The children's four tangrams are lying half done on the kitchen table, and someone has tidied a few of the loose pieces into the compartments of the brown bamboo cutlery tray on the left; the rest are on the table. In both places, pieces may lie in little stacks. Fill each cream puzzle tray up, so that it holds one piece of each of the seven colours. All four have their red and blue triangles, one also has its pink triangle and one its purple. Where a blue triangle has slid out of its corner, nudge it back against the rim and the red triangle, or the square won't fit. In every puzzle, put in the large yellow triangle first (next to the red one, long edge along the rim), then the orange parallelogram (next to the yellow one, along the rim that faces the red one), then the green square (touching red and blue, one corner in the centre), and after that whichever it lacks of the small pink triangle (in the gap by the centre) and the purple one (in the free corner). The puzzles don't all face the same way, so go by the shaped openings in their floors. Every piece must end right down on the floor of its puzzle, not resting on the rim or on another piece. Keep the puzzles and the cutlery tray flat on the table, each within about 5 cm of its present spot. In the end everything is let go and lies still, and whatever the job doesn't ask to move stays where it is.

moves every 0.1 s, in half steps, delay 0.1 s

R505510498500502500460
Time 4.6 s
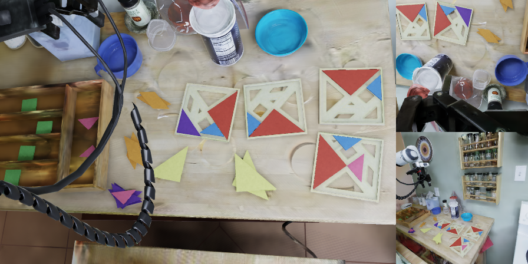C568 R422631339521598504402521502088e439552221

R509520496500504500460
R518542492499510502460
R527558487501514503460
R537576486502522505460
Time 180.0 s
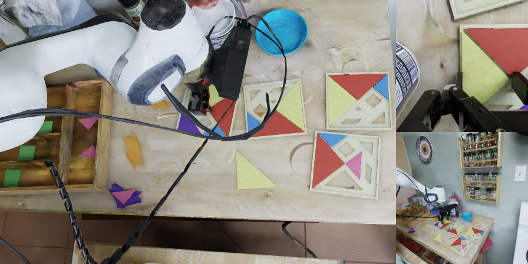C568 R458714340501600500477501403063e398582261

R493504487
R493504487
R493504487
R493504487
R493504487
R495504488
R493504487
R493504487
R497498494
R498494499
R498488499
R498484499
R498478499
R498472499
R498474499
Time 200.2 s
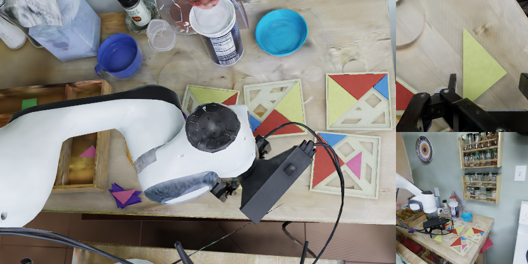C568 R476710291501600501430501428077e399571242

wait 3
R500508500
R500514500
R500516500
R502520501
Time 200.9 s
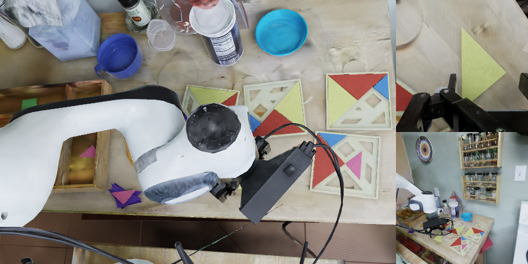C568 R476711291500600500430500429077e399571242

R503522504
R503522506
R505520507e512502525
R506518506e510502524
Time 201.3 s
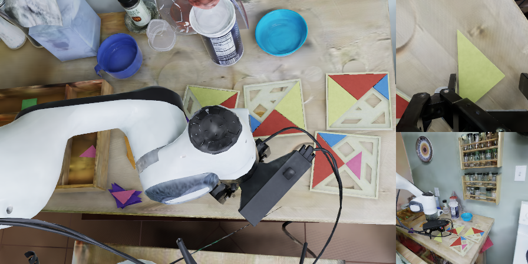C568 R475713290499600499428499430077e399572245

R508512507502494496500
R509508505502494496500
R511504506502494496500
R512504504502494496500
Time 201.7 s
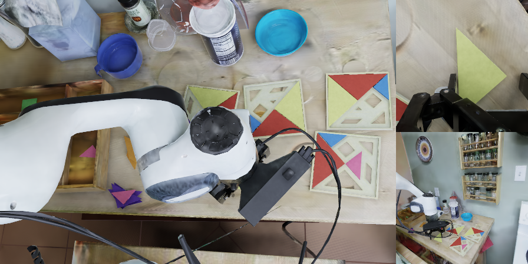C568 R475715291499600499428499430077e399573246

R512504504502494496500
R511504501502494496500
R508504502502494496500
R504502502
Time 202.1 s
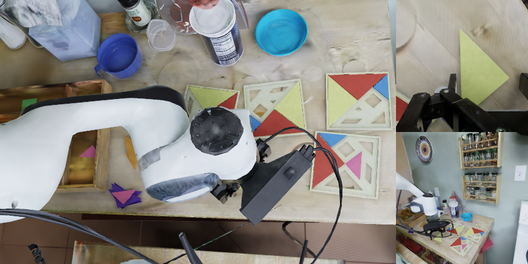C568 R476715291500600500429500429077e399573247

hold
hold
hold
hold
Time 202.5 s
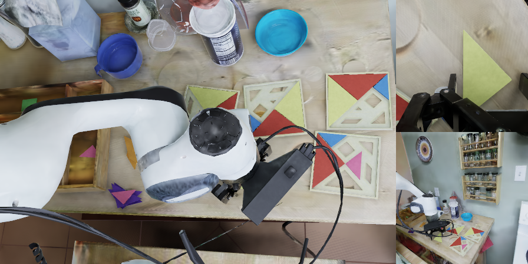C568 R477715291501600500430501428077e400573247

hold
hold
hold
hold
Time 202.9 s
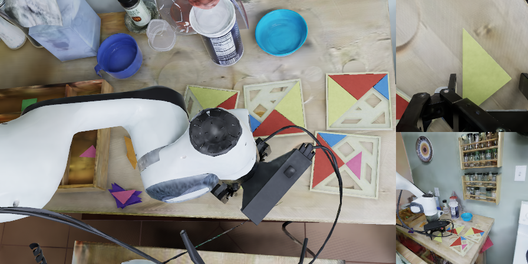C568 R476715291501600501430501428077e400572247

hold
R501500498500502500487
R501500498500502500487
R501500498498502499490
hold
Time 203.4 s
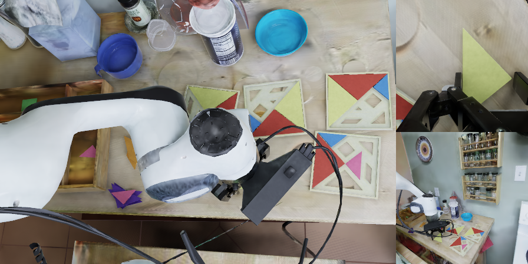C568 R476715291500600501430501428065e400572247

hold
hold
hold
hold
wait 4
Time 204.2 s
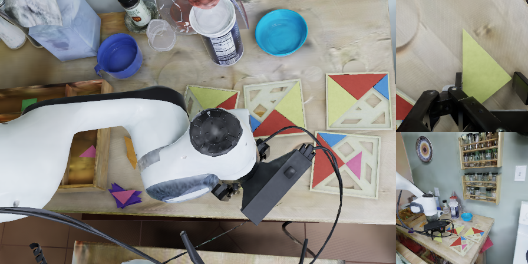C568 R476715291500600501430501429064e400572247

hold
hold
hold
hold
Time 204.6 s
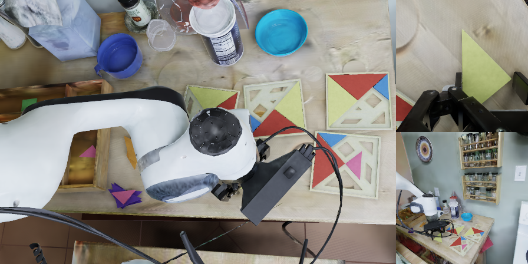C568 R476715291501600500429501429064e400572247

hold
hold
hold
R499500502501498503493
R497500501501498503493
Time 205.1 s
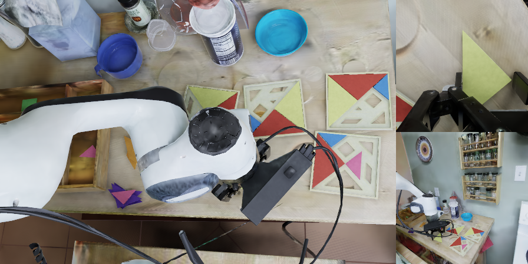C568 R477715291501600500430501429063e400573247

R497500501501498503495
hold
hold
hold
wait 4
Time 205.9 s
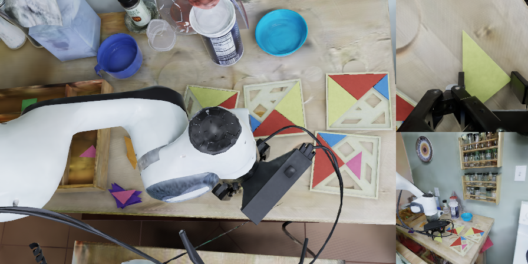C568 R477715291501600500430501429059e400573247

R498500499501500503492
R498500499501500503492
R498500499501500503492
hold
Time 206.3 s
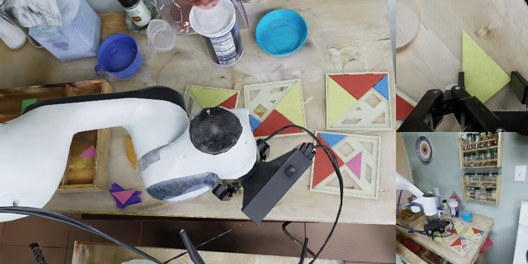C568 R477715291501600500430500428059e400573247

hold
hold
hold
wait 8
R500494500
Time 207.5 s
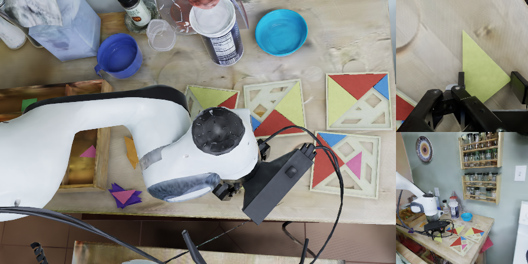C568 R476715291500600500430500428059e400572247

R500486500
R505476498499506497490
R515468497499510497490
R532468495498524495490
R544472494497538494490
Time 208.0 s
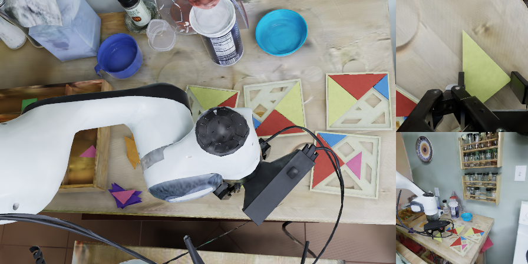C568 R476713291497600502428499430059e401571246

R551476494495548493490
R557480495493554492490
R560480498494556490490
R560480503494556490490
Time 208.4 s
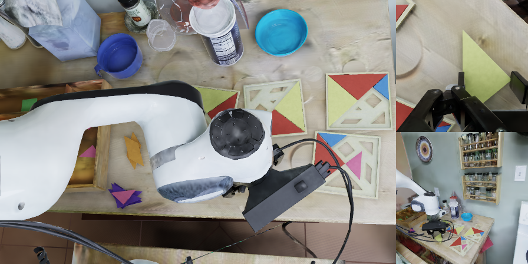C568 R481711290496600502415498448059e402571248

R557482504494556490490
R554482504493556492490
R554484504493558492490
R553484503493558492490e473544538
